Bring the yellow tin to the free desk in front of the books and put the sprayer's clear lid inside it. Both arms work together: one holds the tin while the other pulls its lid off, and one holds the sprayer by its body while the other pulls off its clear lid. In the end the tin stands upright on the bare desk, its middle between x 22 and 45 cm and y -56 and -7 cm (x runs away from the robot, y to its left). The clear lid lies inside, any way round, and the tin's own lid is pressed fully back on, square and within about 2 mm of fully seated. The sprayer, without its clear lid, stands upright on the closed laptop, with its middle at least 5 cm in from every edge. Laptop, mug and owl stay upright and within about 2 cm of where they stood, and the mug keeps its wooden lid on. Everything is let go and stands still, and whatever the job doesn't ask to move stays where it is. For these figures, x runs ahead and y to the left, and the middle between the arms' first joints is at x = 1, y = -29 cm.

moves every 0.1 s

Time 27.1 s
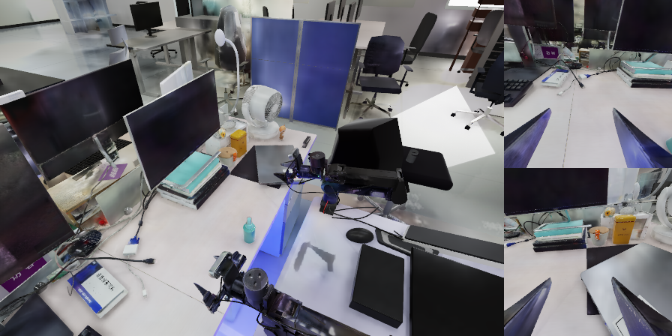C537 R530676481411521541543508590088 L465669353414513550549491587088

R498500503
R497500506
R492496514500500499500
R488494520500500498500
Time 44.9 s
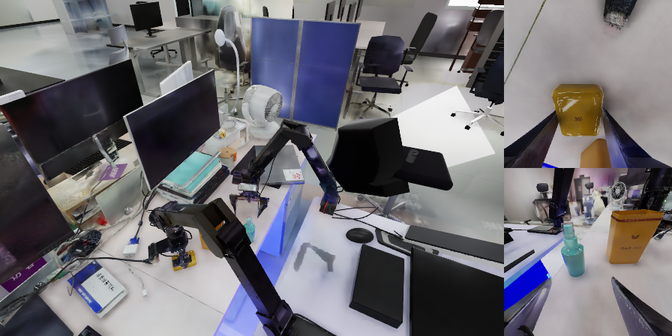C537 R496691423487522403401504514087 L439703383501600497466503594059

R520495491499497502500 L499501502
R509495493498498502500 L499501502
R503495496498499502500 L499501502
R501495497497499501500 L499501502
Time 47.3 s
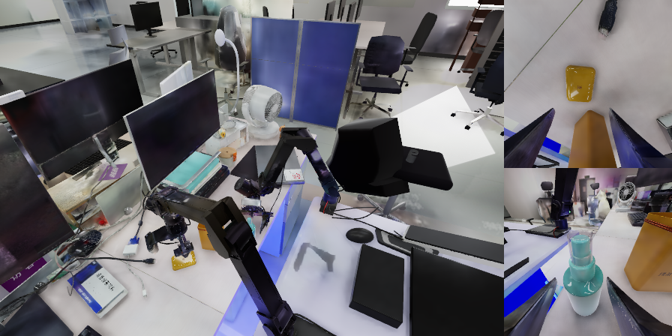C537 R499693404490521403401501510072 L441685386501600503452498588077

R495503498501502500460 L539446516504475497468
R496504500501502500460 L546454519504473497468
R497503501501502500460 L553464523504473497481
R497502501502502500460 L556470526504472498500
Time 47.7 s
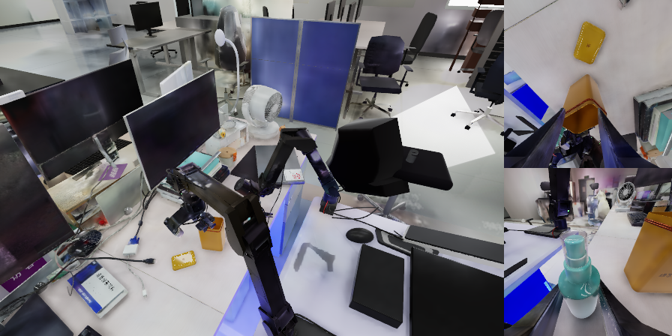C537 R498694404490521403401501511045 L459669395501600509428495569046

R497502501502502500460 L559479527504472498500
R497503501502502499460 L560484527505471497500
R497500501 L558485527505471498500
R498497502 L557485528506471498500
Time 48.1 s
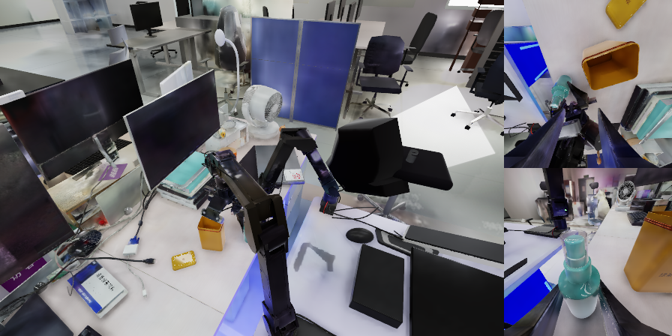C537 R498694404489522403401501511045 L483663406500599514409494542046

R499492506503501501490 L552485526505472499500
R500487510504500501490 L547484523504473499500
R503482517506499503490 L531485516503480500500
R505481523508499503490 L519490509502486500500
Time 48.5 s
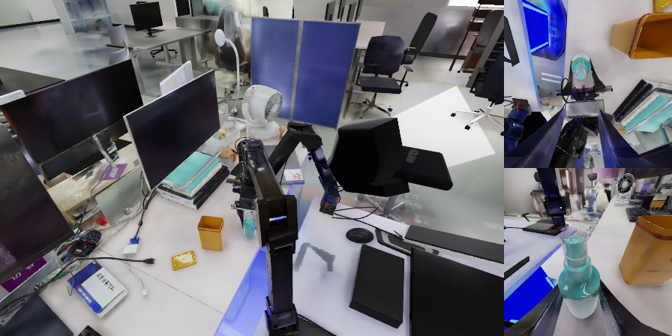C537 R498690409488530405401500513045 L500658415497598519401494516046

R507483525509499503490 L506495502500492500500
R508485525509498503490 L501497500500496500500
R507488518506498502490 L499498499
R506490511503498502490 L499498499
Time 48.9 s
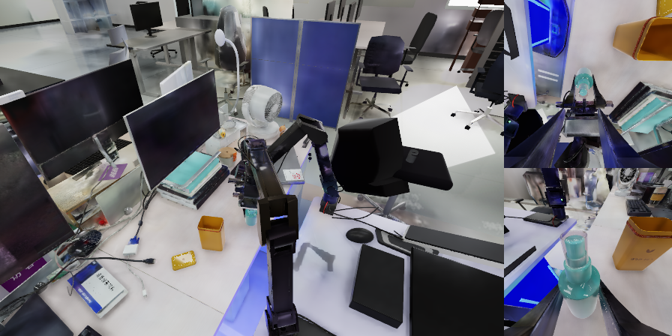C537 R500686418487540409401497513045 L501657416496598519401494511046

R504493504 L499498499
R501493501 L499499499
R500494500
R499493499
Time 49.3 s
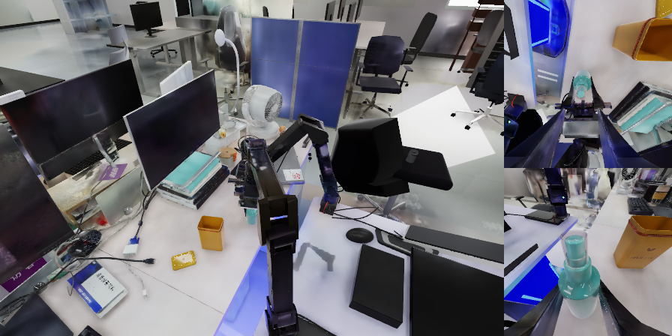C537 R501686419488542410401497512045 L501657415496598519401494511046

R499494499
R500494499
R500494499
R500495499
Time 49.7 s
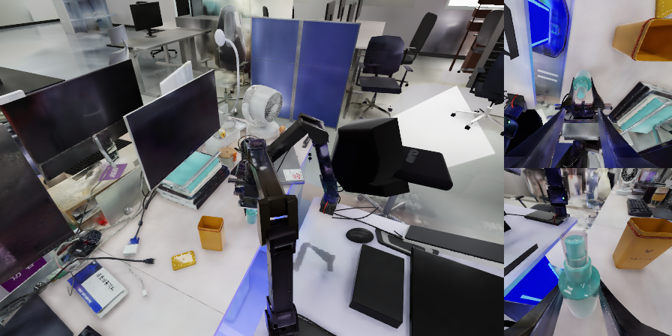C537 R500685419487541410401496512045 L501657415496598519401494511046

R500496499
R501498499
hold
hold
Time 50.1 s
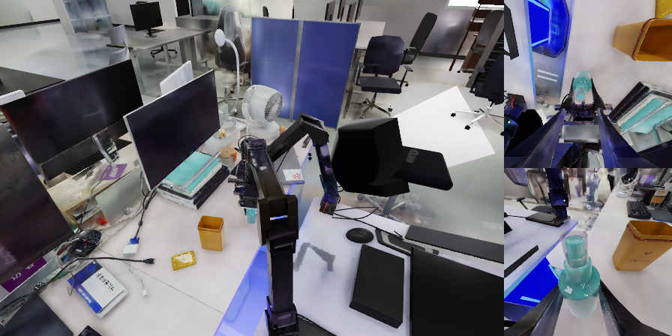C537 R500684418488540409401495512045 L501657415496598519401494511046

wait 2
L500503500
L500507500
L501514502501500499500
L501519505
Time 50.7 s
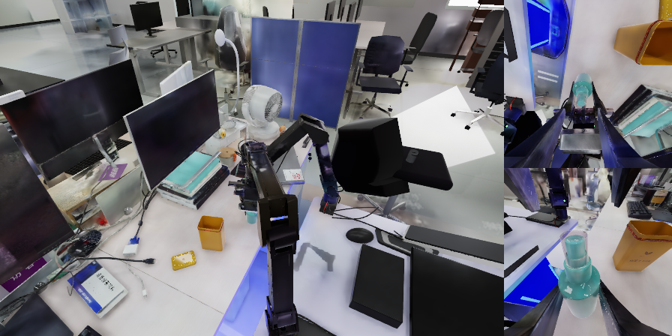C537 R500684418488540409401496512045 L501661415496598518401494511046

L500518506
L500514507
L500509506
L501506504
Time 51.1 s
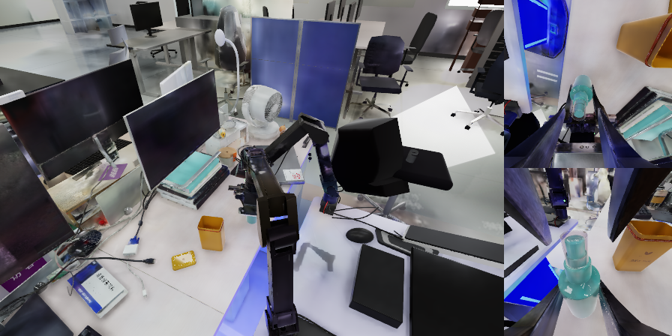C537 R500684418488540409401495512045 L501666416496598519401494510046

L501504503501501499460
L501502502501501499460
L501501502501501499469
L500501502500501500481
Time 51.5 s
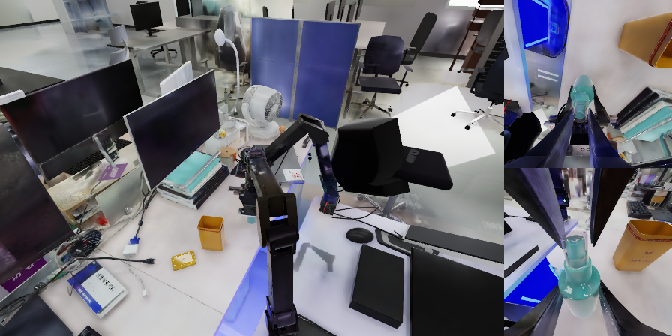C537 R500684418488540409401496512045 L501667416497598519401495510019

L500501502500501500481
L500500501501500500481
L500498501
L500495501
L501489500499500500490
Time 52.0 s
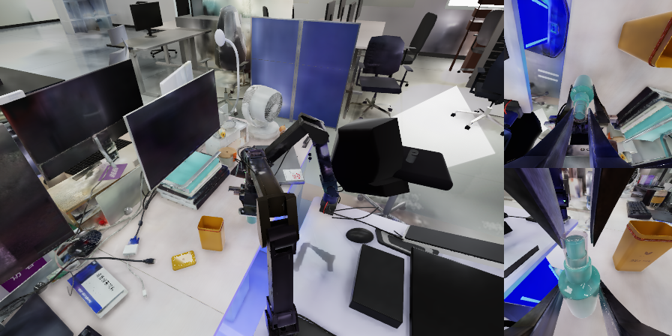C537 R500684418488539409401496512045 L501666416497598519401495511019

L501484499498499501490
R500504501 L501482498497499503490
R499507503504501499490 L501481499496498503490
R499510504506502499490 L501478499496497504490
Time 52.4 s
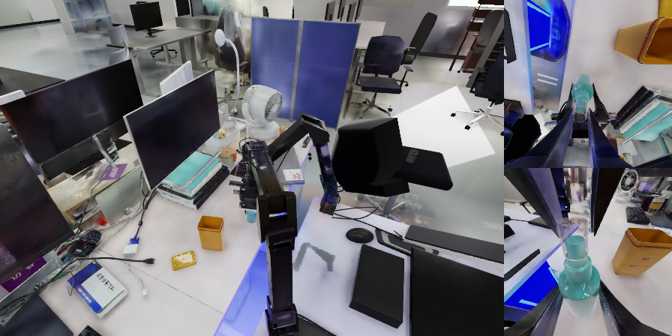C537 R500683418487539409401494511045 L501660416494599514401493510019

R500509503504501498490 L502477499495497504490
L503484500495498503490
R500494498497499500490 L502491495494498502490
R499493498497499501490 L501496494496498502490
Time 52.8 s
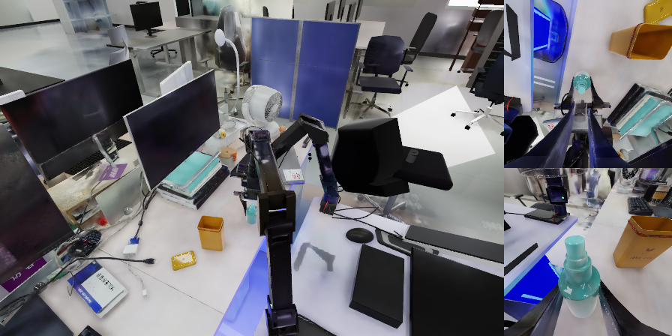C537 R500685419488542410401496512045 L502654417491599510401490509019

R500495498 L501499495497499501490
R500496499 L500500497
R500498500 L500500498
L500500498
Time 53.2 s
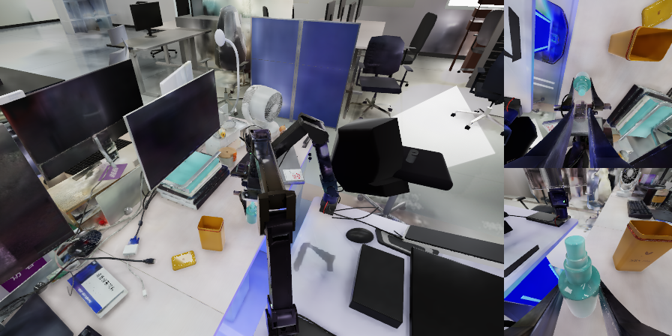C537 R500684418488540409401496511045 L502654417490599509401490508019

L500500498
hold
hold
hold
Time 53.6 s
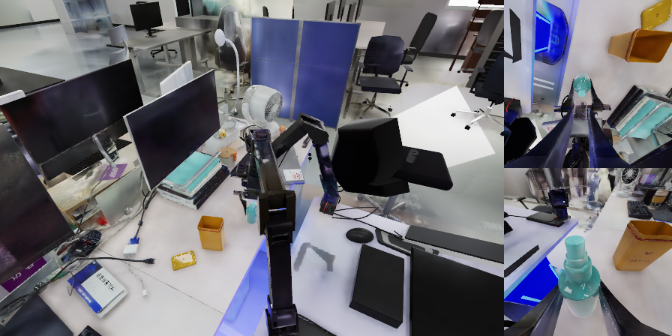C537 R500684418488540409401496511045 L502654416490599508401490508019

hold
R502498507500504500490 L499500499500504500490
R504497514499508501490 L498500499500507501490
R507492532498517502490 L494501497500517501490
R509488546498524503490 L490500496500525501490
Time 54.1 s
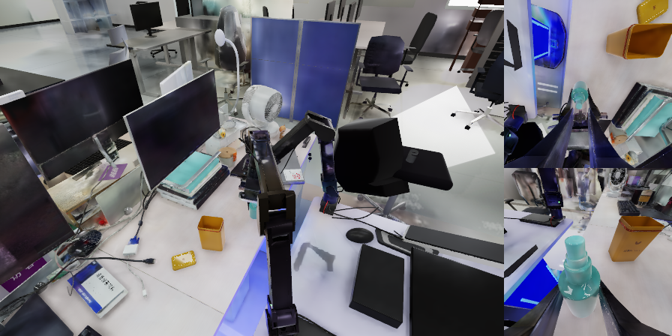C537 R504683427474539411404495526045 L501655415490599508403489521019

R510487557497529503490 L488500496500531501490
R511488561497531504490 L489501496499535501490
R513490564496533503490 L489501496499536501490
R513491565496533504490 L489500495499537501490
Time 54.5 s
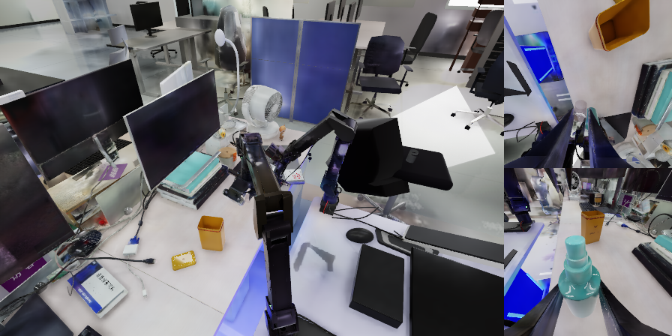C537 R509679451438533429423493564045 L496656413493599509420489559019

R514494566497533504490 L489500495500537501490
R514496566497533503490 L489500495500537501490
R515498566497533503490 L489501496500537501490
R515499567497533503490 L488501495499537501490
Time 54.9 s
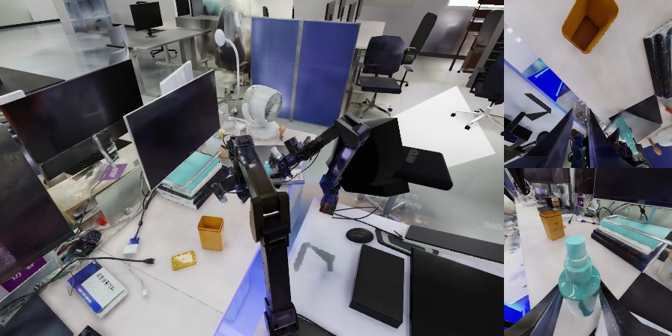C537 R516678476412528461458495591045 L491656411496599509453490588019

R516500568498533504490 L488501495499537502490
R516502570498534503490 L489501495499537502490
R516505572498535503490 L489502495499537501490
R516506572498535503490 L489502495499537501490
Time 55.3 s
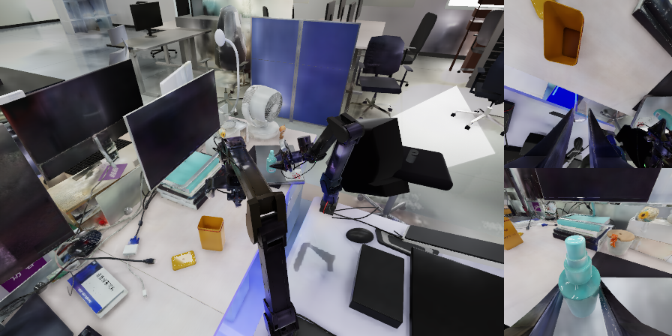C537 R523680501403524498498500600045 L486657409499600508496491600019

R514509562500531503490 L488502495499537501490
R513512553501526502490 L488502495499537501490
R508513535501517502490 L488502495499537501490
R505512521502511501490 L488502495499537501490
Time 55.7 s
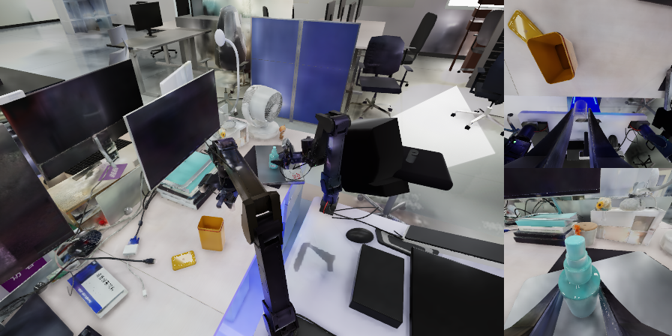C537 R526687516405523522523503597045 L481658407501600506540494591019

R502506512504507501490 L488502495499537501490
R502503508503505500490 L488502495499537501490
R503503507501505499490 L488502495499537501490
R503503506500505499490 L488502495499537501490
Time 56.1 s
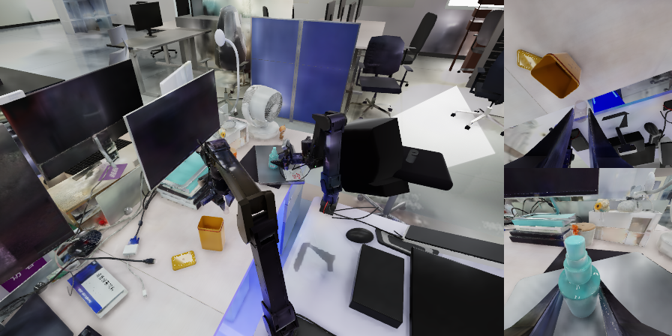C537 R526687517405521523524501597045 L477659405502600504572496569019

R502503506500505499490 L488502495499537502490
R502503506500505499490 L488502494499537502490
R503503506500505499490 L487501494499537502490
R503503506500505499490 L486502494499537501490
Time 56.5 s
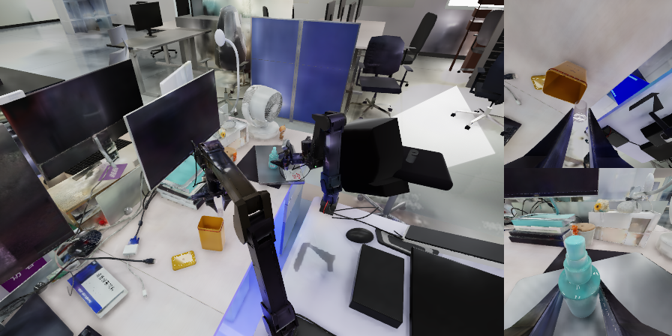C537 R526687517405520524525501597045 L472660402502600501597498525019

R502503506500504499490 L487502495499535501490
R502502504500503499490 L489502496499533501490
R502502503 L492501497499524501490
R501502502 L495500498500516501490
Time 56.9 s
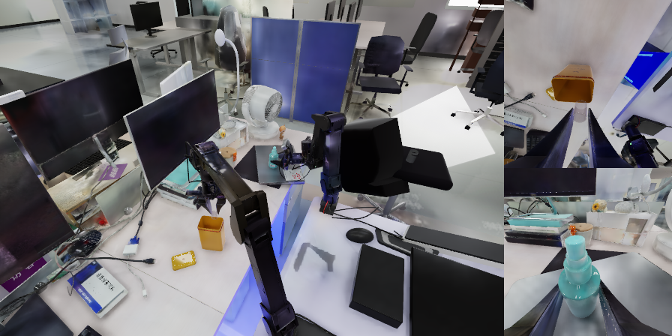C537 R526687518406521526527500596045 L468660400500600498600499490019

R501502501 L497500499500508500490
R501502501 L499500500501504500490
R501502501
R501502501
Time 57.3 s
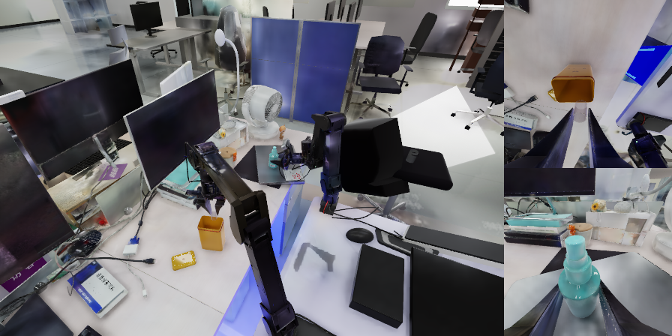C537 R526687518406521526527500596045 L468661400500600498599499485019

R501502501
R501502500
R501502500
hold
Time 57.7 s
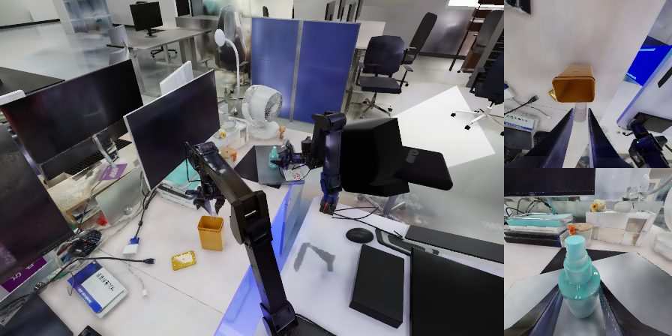C537 R526687518406521527527500596045 L468661400500600498599500485019

hold
hold
hold
R500501500499501500540 L496502501
R500501500499501500540 L491505502502499499490
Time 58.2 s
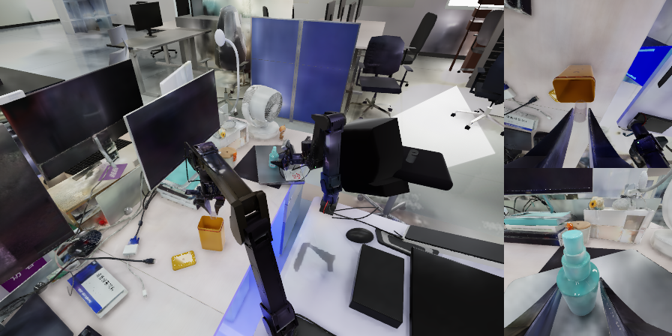C537 R527690519407524529531502595061 L467661400500600500599500485019

R499498499500499500536 L489517503
R495489497504495503516 L489529504502500499490
R499490495503495503500 L494537504
R505492495503497502500 L497538505
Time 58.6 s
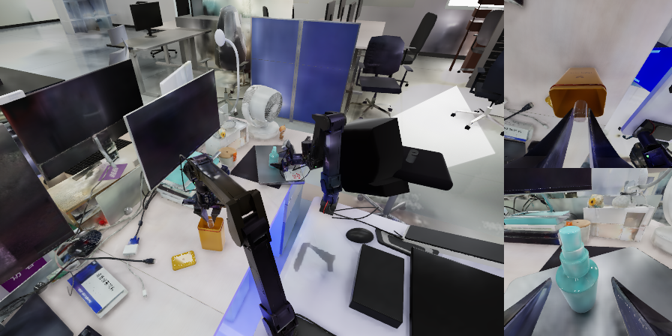C537 R528689518407523528529503596087 L464670400502600500599498486019

R516490494 L498535505
R523487492 L498533505
R527484489 L499526504
R527484488 L499519504
